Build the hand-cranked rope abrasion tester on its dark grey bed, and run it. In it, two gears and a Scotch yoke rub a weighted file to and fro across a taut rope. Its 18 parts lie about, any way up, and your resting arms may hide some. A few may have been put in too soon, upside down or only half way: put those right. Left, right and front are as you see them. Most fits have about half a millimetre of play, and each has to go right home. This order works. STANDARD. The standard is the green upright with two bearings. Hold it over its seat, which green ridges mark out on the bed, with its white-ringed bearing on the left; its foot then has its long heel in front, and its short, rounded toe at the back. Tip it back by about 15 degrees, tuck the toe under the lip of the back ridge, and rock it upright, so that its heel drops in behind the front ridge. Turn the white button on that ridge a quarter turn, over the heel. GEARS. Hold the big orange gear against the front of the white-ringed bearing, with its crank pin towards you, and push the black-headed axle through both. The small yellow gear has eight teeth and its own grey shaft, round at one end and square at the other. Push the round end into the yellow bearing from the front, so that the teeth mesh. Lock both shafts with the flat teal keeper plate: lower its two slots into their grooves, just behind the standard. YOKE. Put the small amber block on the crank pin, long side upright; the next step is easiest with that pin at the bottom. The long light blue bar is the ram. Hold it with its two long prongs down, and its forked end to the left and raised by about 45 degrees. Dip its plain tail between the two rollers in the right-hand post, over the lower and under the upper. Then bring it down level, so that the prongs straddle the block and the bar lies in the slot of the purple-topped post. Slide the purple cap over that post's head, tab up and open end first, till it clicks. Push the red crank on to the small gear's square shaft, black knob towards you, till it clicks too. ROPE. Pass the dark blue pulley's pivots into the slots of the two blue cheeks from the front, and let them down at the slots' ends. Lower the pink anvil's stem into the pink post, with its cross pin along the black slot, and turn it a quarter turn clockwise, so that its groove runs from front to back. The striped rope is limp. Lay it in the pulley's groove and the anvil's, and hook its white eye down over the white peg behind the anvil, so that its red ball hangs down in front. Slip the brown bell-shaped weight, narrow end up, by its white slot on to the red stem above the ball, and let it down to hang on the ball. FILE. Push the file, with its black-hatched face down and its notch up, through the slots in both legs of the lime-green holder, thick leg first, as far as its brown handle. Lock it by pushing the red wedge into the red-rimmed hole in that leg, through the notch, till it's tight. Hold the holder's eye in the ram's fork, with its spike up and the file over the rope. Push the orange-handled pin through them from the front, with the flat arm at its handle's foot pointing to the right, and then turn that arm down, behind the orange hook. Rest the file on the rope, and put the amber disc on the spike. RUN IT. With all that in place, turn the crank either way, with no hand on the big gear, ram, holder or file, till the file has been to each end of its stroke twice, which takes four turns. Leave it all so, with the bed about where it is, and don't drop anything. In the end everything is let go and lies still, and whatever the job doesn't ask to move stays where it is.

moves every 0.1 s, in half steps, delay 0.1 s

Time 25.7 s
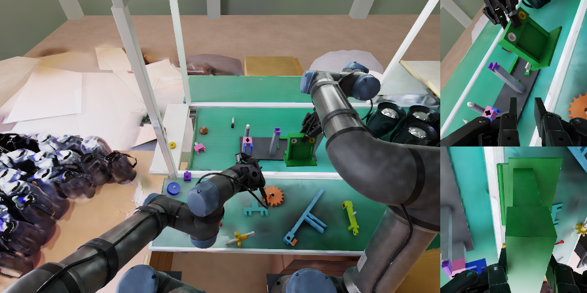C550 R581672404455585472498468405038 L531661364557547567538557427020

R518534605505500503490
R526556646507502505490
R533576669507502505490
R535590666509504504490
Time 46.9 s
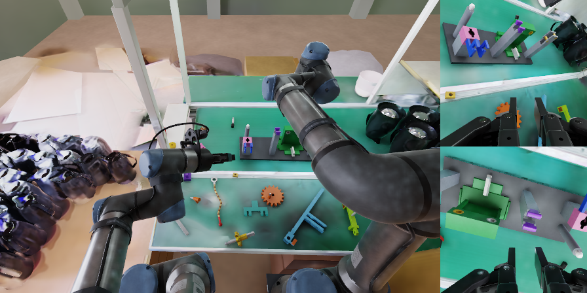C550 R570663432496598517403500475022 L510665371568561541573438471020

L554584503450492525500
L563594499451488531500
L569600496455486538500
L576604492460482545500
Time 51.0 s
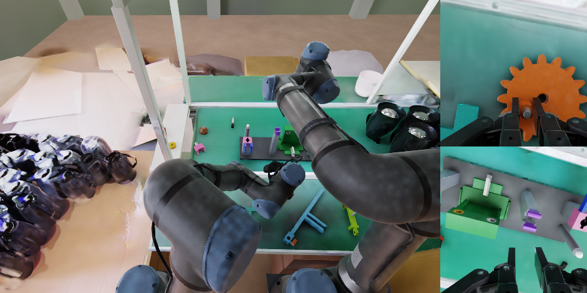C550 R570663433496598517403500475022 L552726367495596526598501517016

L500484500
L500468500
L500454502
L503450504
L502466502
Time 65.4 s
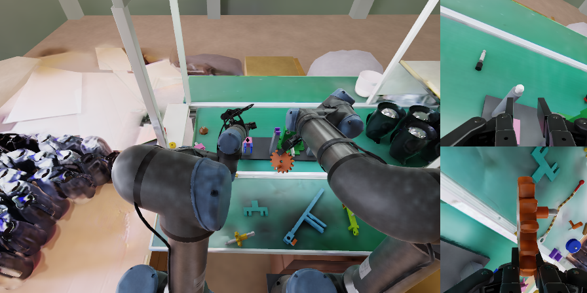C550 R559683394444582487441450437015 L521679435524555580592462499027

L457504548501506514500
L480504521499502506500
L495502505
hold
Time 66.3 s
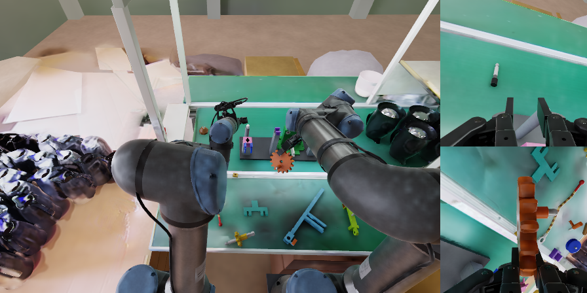C550 R559683394444582487441450437015 L515683444521557580596472495027

L476678619502520547500
L473684606502520547500
L480640570499514535500
L488570531499508516500
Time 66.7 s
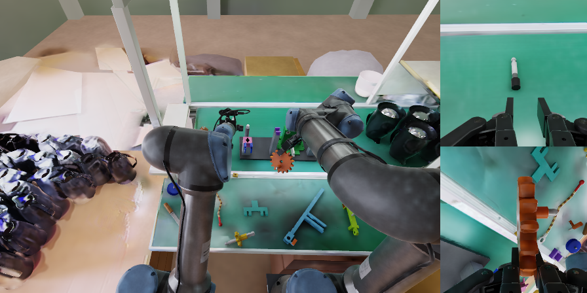C550 R559683394444582487441450437015 L511714463514561578598499482027

L495520507
L498504498
hold
hold
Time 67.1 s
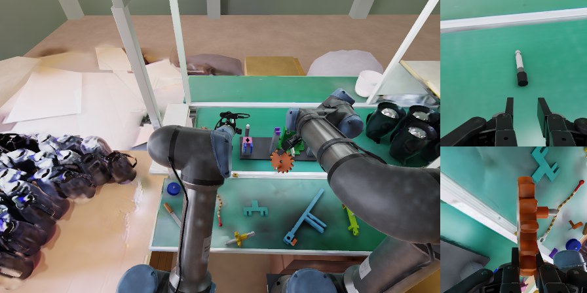C550 R559683394444582487441450437015 L511715464515561578598500482027

L501512514
L507534542
L509542553
L505530534
L502510510
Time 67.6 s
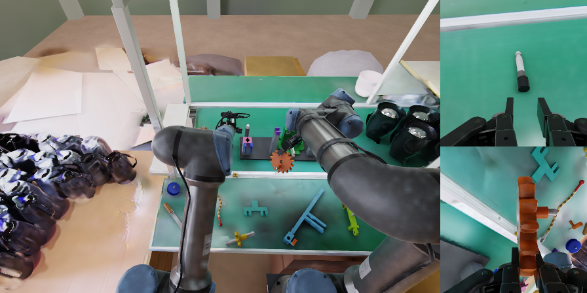C550 R559683394444582487441450437015 L512721471515561578598500482027

hold
hold
hold
L502508510500500500513
L504514520500500500513
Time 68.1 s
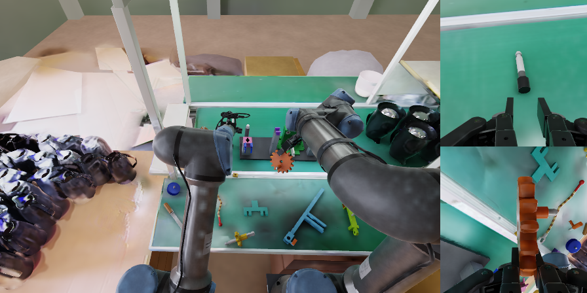C550 R559683394444582487441450437015 L512721471514561578598500482028

L505520525498500500513
L507520525
L507522525
L507520525
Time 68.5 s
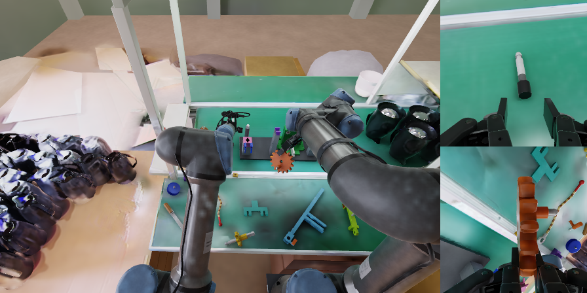C550 R559683394444582487441450437015 L513724476514562577598500482040

L507520523
L505518523
L505520522
L504518520
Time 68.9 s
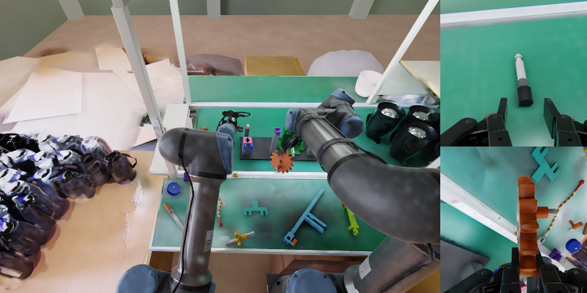C550 R559683394444582487441450437015 L514728480514562577598500482040

L504516518
L503512514
L502508508498502500460
L502504502498502500460
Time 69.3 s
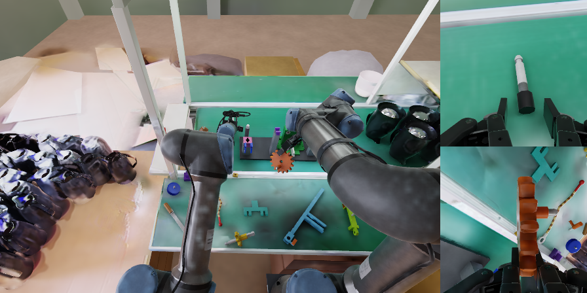C550 R559683394444582487441450437015 L514730483514562577598500481039

L500502500500500500461
L500498502502500500478
L500498502500500500482
L502502500500500500482
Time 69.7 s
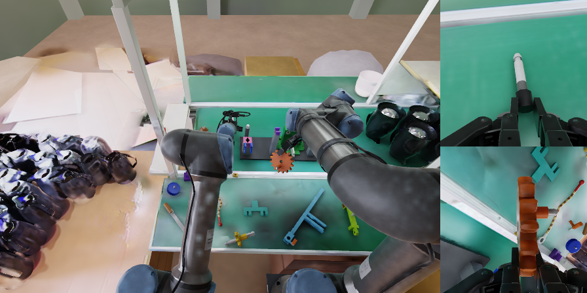C550 R559683394444582487441450437015 L514730483515563577598500481018

L500500500500500500482
hold
hold
hold
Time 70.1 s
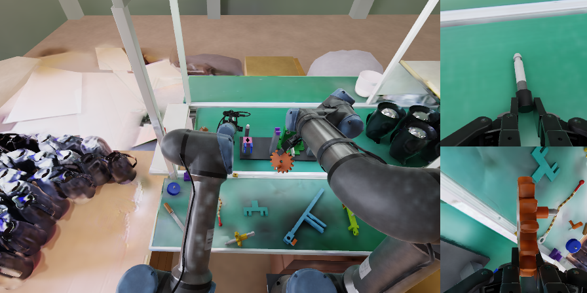C550 R559683394444582487441450437015 L514730483515562577598500481018

hold
L498484500
L498468500
L500452500
L500448502
L498466502
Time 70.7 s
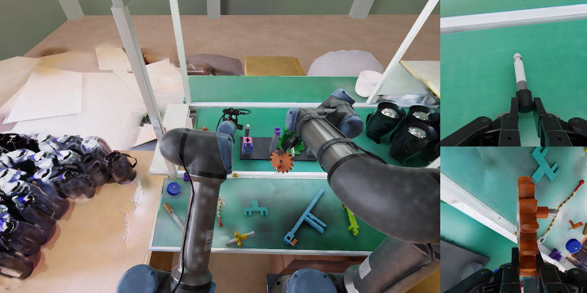C550 R559683394444582487441450437015 L514724483515562577598500481018

L498482500
L500496500
L500494500
L500494502
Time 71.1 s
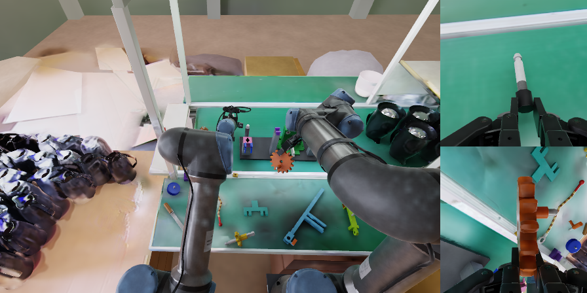C550 R559683394444582487441450437015 L514722483515562577598500481018

L498494502
L500494502
L500496502
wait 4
R510500508502498500490
R536502527508490500490
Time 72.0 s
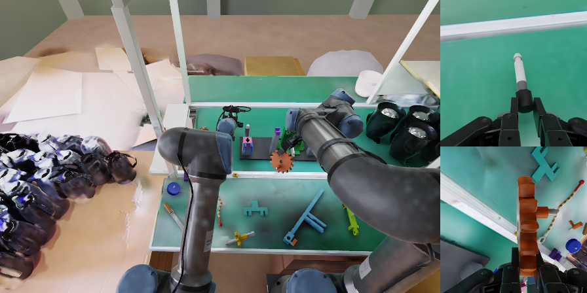C550 R560683395444582487441450436015 L514722483515562577598500481018

R574502550516482501490
R603506564523476501490
R615506564525474501490
R605510554523476501490
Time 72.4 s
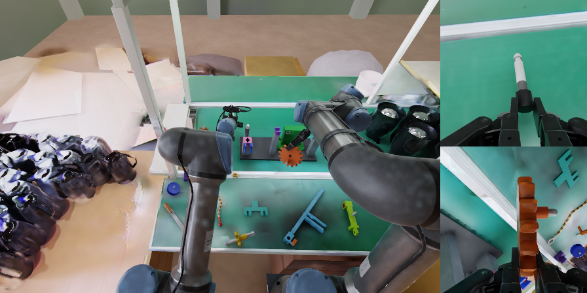C550 R577684405446583490452460422015 L514722483515562577598500481018

R575506535515482501490
R536504515506492501490
R511500504
hold
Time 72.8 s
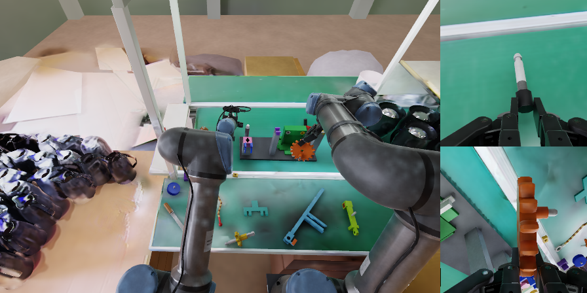C550 R584685408446584491457463418015 L514722483515562577598500481018

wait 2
R499504513506494499490
R491510547518480498490
R482520592533462499490
R472528622545448499490
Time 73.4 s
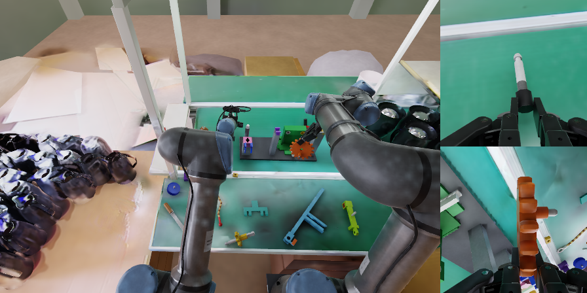C550 R583687419447585494469475408015 L514722483515562577598500481018

R468534629547444498490
R467532615542448497490
R476524581528464498490
R487512537514482499490
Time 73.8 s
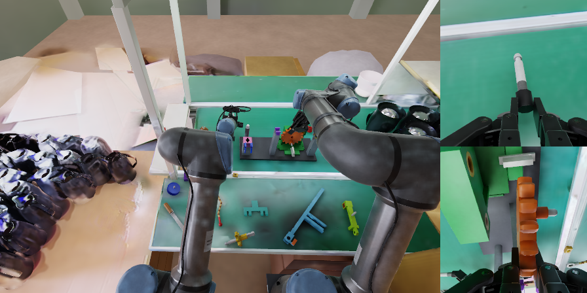C550 R578692436449586499496497400015 L514722483515562577598500481018

R496504509
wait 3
R498504502
R499508504
R499510506
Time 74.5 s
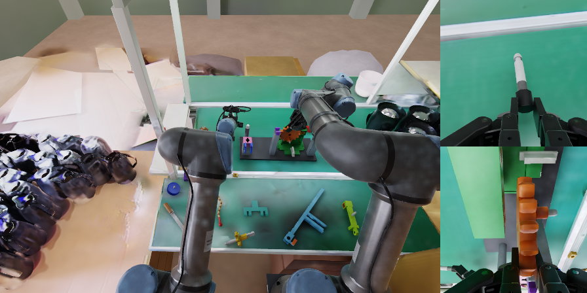C550 R578693438449586500498499400015 L514722483515562577598500481018

R499508506
R499506506
R499504504500500498490
R499504506
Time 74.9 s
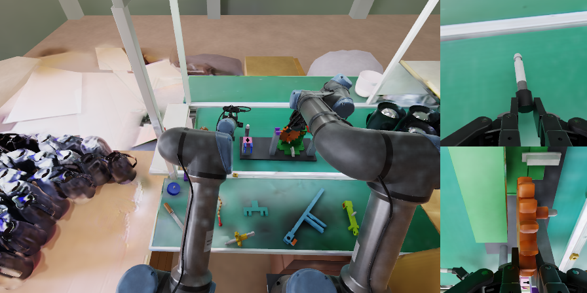C550 R577694439449586500498499400015 L514722483515562577598500481018

R501504504
R501504506
R501504504
R501506504
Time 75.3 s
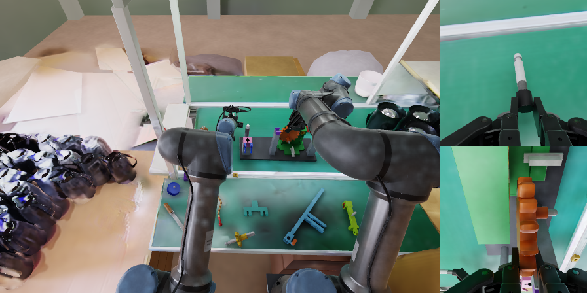C550 R577695439450587500498498400015 L514722483515562577598500481018

R501506504
R501506504
R501504504
R499504504
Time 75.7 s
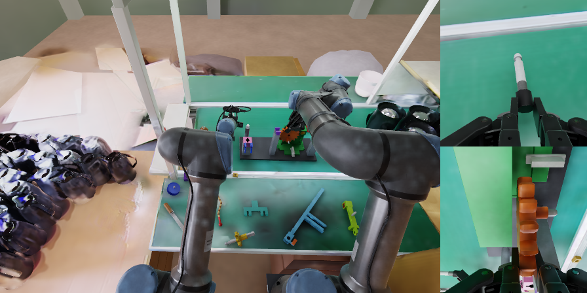C550 R577695440450587500498498400015 L514722483515562577598500481018

R499502504
R499502506
R501500506
R501500504
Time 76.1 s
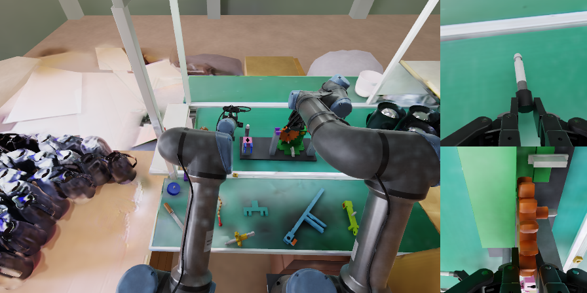C550 R577696441450587500498499400015 L514722483515562577598500481018

hold
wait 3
L500472498
L501402487
L503312467
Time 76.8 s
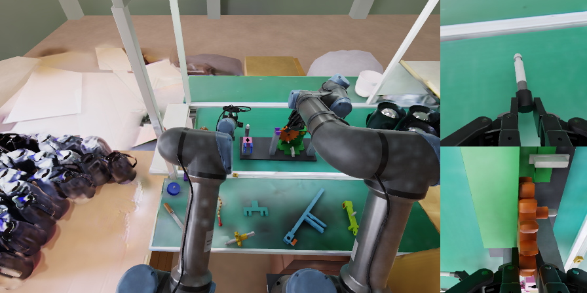C550 R577696441450587500498498400015 L514713481515563576598500481018

L502246440
L499238418
L496270411
L495344429
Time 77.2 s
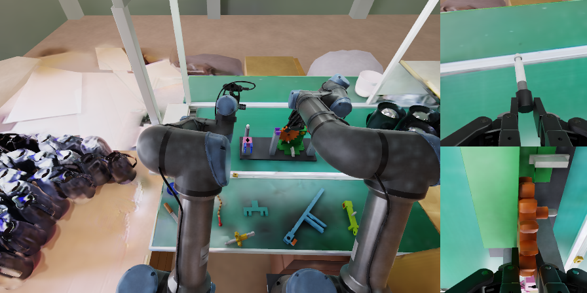C550 R577696441450587500498498400015 L514671468515562577598500481018

L497424464
L500480490
hold
hold
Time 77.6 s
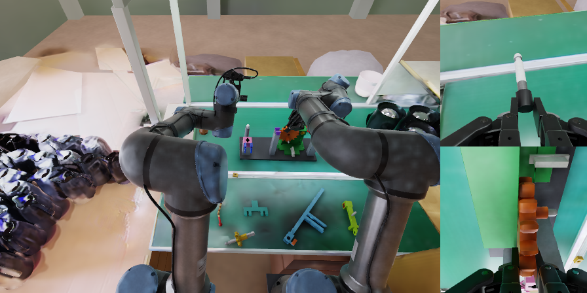C550 R577696441450587500498498400015 L514665465515562577598500481018

hold
L518512478498500498490
L565546419488496500490
L622592331476494503490
L655630243467490509490
L602592313479494506490
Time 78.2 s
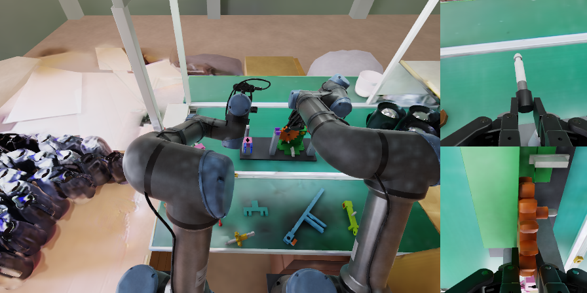C550 R577696441450587500498498400015 L531679440511572569599500484018

L585594280480492512490
L562600240483492518490
L555590264483494516490
L518572282492496518490
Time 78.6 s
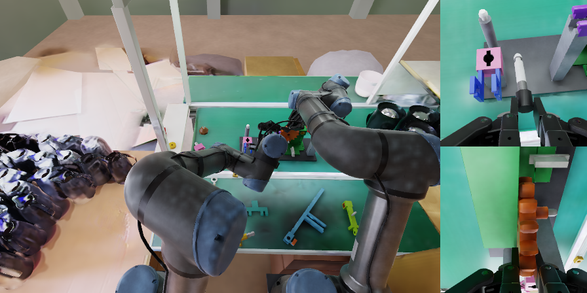C550 R577696441450587500498498400015 L545698394500580560599508489018

L493562291496496519490
L481570253499498525490
L475538350503498516490
L486516433502500508490
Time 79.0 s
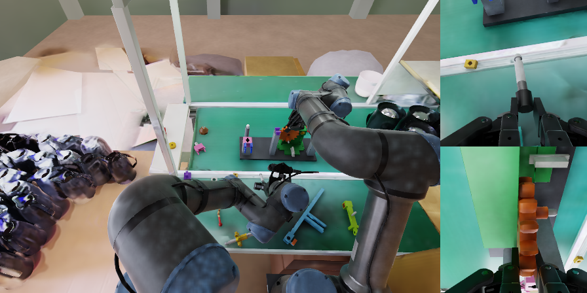C550 R577696441450587500498498400015 L542707360490580560598520490018

L497504484
hold
hold
hold
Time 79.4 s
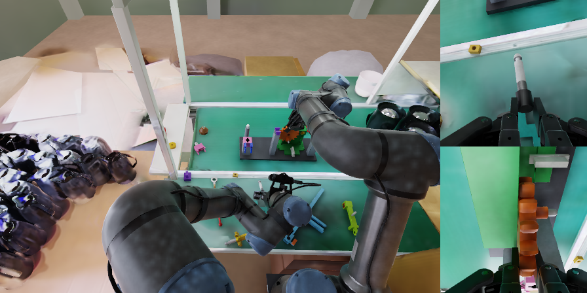C550 R577696441450587500498498400015 L542708359490580560597520490018

L512496516502500500490
L544488552507504496490
L585480603513506495490
L617478647521508494490
L631480675525508495490
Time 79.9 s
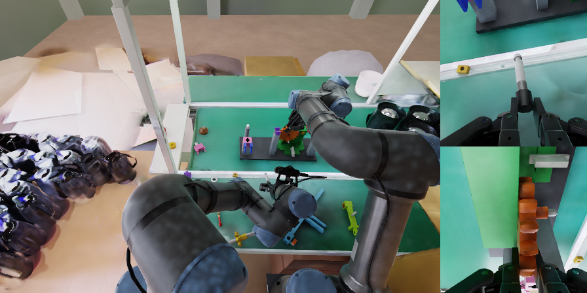C550 R577696441450587500498498400015 L554704374494575565598518488018

L631486685530510496490
L619494679528508496490
L598502657526506497490
L570508622520504498490
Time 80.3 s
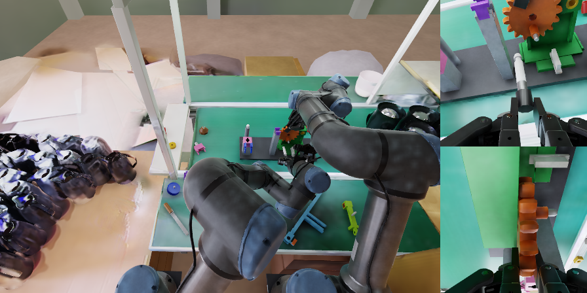C550 R577696441450587500498498400015 L577702406500563578598517486018

L541510577514502499490
L517508533506500501490
L504506509
L500504500
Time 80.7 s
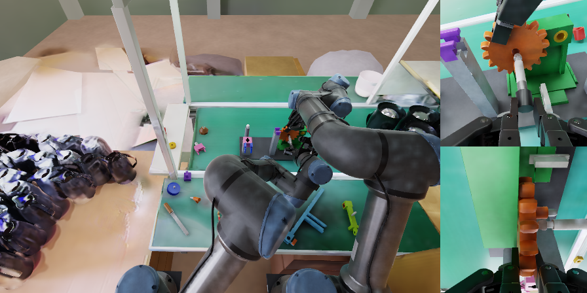C550 R577696441450587500498498400015 L582703416501558582598517487018

L500504500
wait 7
R500500502
hold
hold
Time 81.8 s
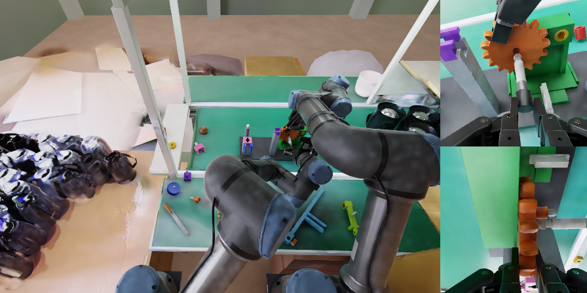C550 R577696441450587500498498400015 L582703416501558582598518487018

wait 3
L500500502
L501498504
L499498504
L499498506
L497498507
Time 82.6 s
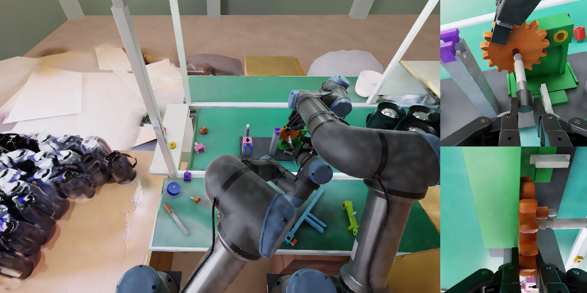C550 R577696441450587500498498400015 L582703416501558582597518487018

L499496506
L499498504
L499498506
L499498506
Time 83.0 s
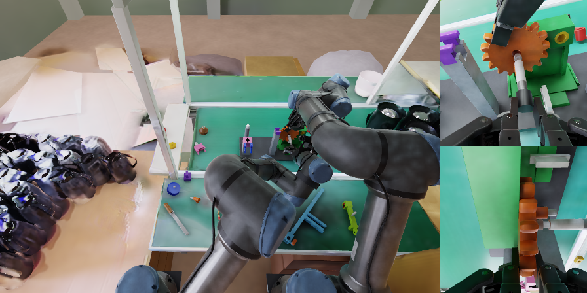C550 R577696441450587500498498400015 L582702417501558582597518487018

L499500506
L499500506
L498500509
L498500509
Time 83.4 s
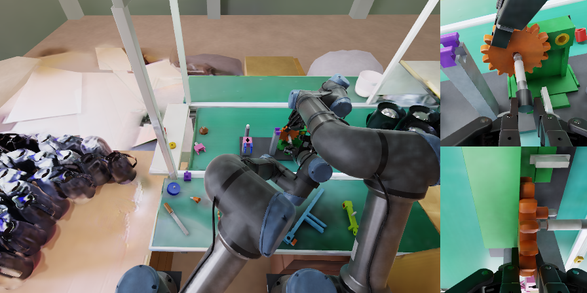C550 R577696441450587500498498400015 L582702418501558582597518487018

L499500506
L499500506
L499500506
L500500508
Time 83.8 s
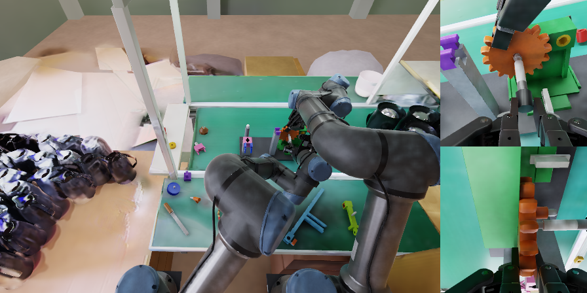C550 R577696441450587500498498400015 L582703419501558582597518487018

L500500508
L500500508
L499500506
L501500506
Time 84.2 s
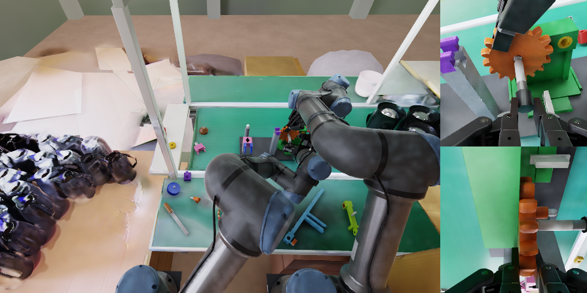C550 R578696441450587500498498400015 L582703420501558582597518487018

L501500506
L501500506
L499500506
L500500508
